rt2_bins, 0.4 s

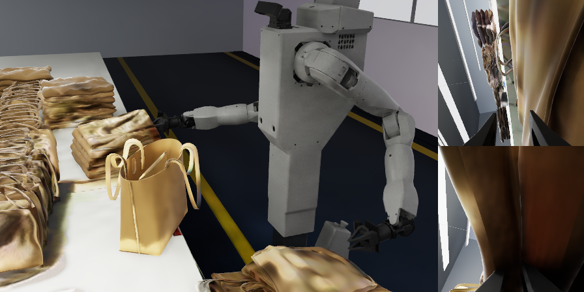R 505 -582 171, 99 17 -1, 4 -29 -96, 12. L 52 517 30, 99 2 -15, -16 9 -98, 31. Camera 963 1703 909, -32 -88 -34, -94 34 0

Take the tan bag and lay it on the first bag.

0 128 129 133 133 127 128 255 130 128 133 127 124 127 167
